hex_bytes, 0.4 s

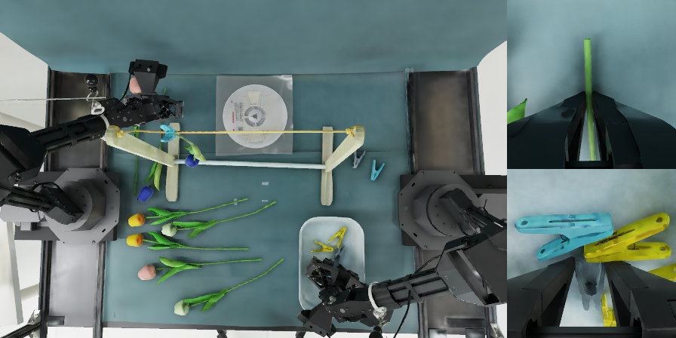R 179 957 -161, 14 96 24, -89 1 47, 22. L -289 961 284, 3 92 39, 99 2 -11, 2. Camera 975, -3 99 10, 100 3 0

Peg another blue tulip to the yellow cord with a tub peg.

7C08087287F1813807B5F8047F373E80C7FB7EAFFF
